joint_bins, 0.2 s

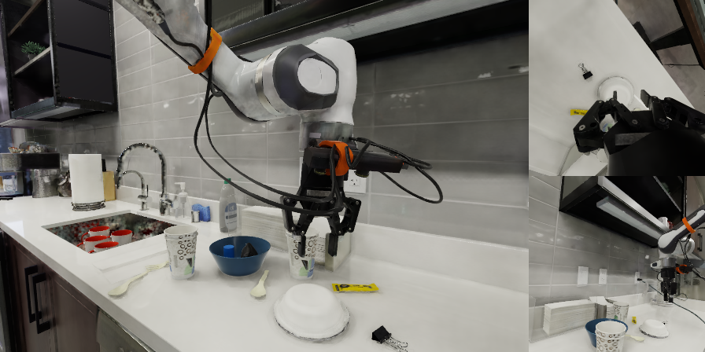R joints -1 11 -12 -108 3 115 -66, 572 -131 167, -6 3 -100, -79 61 6, 55. Camera 186 -356 342, 74 67 -10, 67 -74 0

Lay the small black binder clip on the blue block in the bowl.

124 138 129 136 129 131 115 157
